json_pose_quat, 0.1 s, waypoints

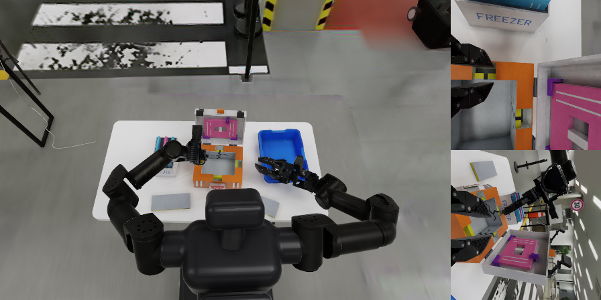R 420 -165 224, 50 84 -20, 85 -52 -6, 31. L 497 116 132, 35 -2 -94, -6 -100 0, 27. Camera -129 30 1339, 49 -3 -87, -3 -100 2
{"right": {"position": [0.420, -0.165, 0.224], "rotation": [0.331, -0.685, -0.363, -0.538], "gripper": 0.031}, "left": {"position": [0.497, 0.116, 0.132], "rotation": [0.006, 0.984, -0.031, 0.178], "gripper": 0.027}}

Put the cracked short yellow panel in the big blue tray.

{"right": {"position": [0.419, -0.164, 0.224]}, "left": {"position": [0.496, 0.116, 0.124], "rotation": [0.006, 0.983, -0.029, 0.180]}}
